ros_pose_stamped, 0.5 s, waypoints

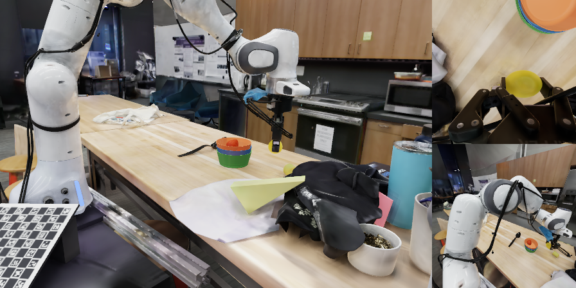R 502 -370 85, 1 3 -100, 86 51 2, 58. Camera -303 -841 344, 72 64 -27, 67 -74 1
pose: {position: {x: 0.5018, y: -0.3703, z: 0.0847}, orientation: {x: -0.497, y: -0.868, z: -0.015, w: 0.001}}
gripper: {position: 0.0583}

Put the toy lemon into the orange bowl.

pose: {position: {x: 0.4783, y: -0.3078, z: 0.1278}, orientation: {x: -0.679, y: -0.734, z: -0.001, w: 0.004}}
gripper: {position: 0.0173}
